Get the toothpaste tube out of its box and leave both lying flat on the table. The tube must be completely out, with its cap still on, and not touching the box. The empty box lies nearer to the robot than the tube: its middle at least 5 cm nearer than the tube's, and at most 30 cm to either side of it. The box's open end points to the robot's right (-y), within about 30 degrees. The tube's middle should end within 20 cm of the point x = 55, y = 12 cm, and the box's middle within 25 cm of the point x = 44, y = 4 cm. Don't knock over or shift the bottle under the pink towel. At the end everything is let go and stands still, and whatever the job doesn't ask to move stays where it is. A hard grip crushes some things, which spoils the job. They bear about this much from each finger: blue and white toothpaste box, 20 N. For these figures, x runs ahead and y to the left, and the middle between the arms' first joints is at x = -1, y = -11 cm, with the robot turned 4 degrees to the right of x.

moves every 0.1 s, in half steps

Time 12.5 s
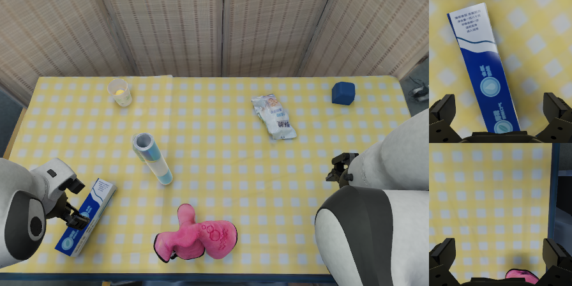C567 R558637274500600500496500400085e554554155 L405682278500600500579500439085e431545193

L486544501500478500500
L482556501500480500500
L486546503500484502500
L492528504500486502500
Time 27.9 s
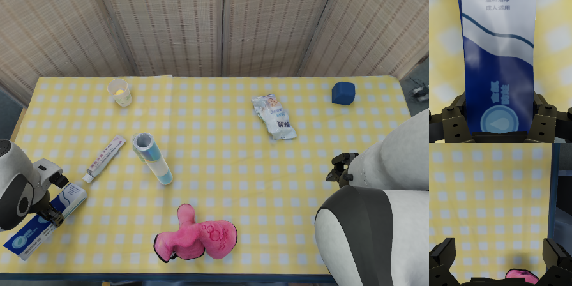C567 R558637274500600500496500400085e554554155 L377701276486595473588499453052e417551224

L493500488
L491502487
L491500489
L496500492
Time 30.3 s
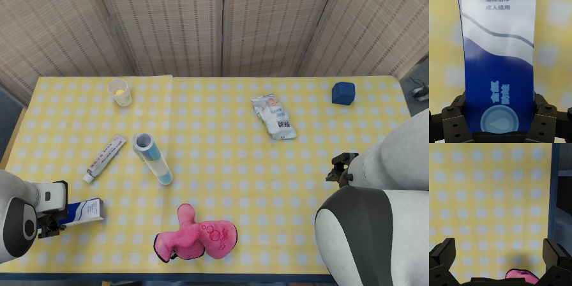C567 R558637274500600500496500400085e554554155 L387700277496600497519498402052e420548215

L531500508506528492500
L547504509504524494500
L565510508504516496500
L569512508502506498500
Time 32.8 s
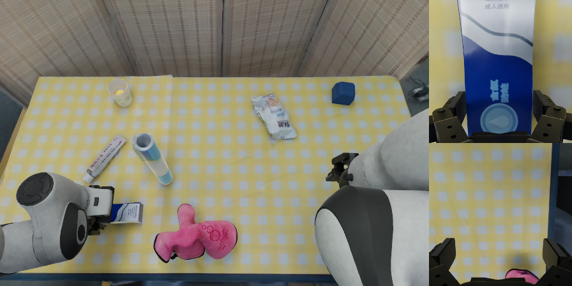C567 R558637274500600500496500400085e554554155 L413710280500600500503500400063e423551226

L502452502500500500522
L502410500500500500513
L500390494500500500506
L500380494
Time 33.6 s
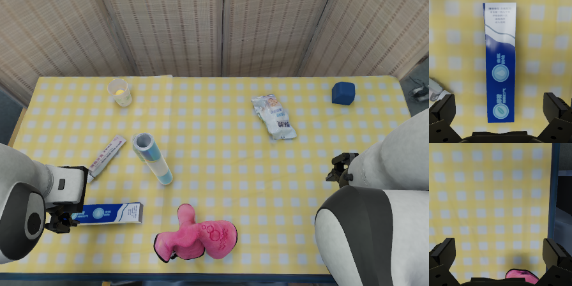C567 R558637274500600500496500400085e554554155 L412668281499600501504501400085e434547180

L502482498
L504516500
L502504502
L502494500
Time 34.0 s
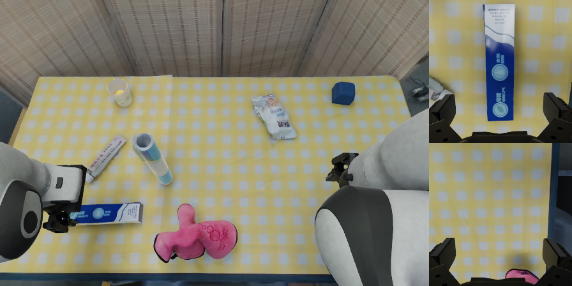C567 R558637274500600500496500400085e554554155 L413668280499600500503500400085e434547179

hold
hold
hold
hold
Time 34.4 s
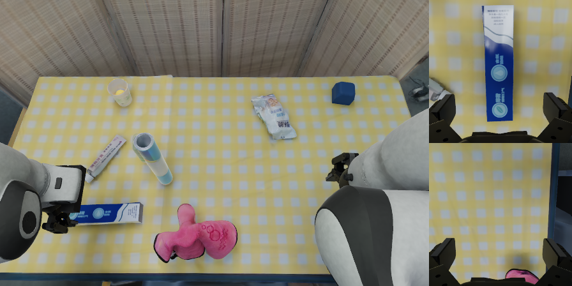C567 R558637274500600500496500400085e554554155 L413668280500600500503500400085e434547178

hold
hold
hold
hold
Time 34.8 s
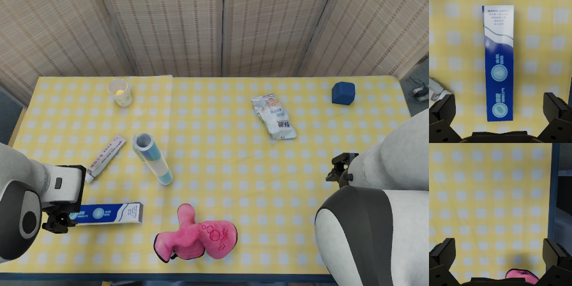C567 R558637274500600500496500400085e554554155 L413668280499600500503500400085e434547178

hold
hold
hold
hold
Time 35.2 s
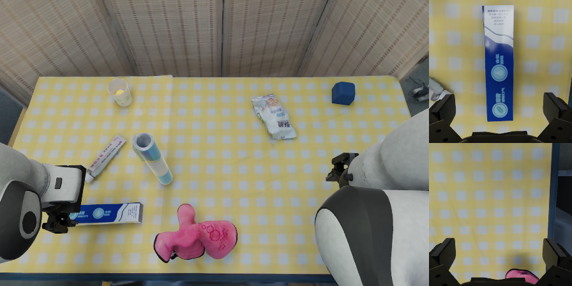C567 R558637274500600500496500400085e554554155 L413668280499600500503500400085e434547178

hold
hold
hold
hold
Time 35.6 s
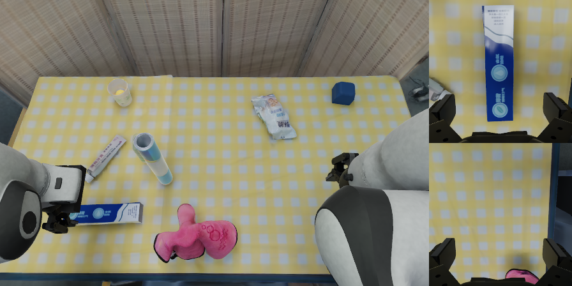C567 R558637274500600500496500400085e554554155 L413668280499600500503500400085e434547178

done
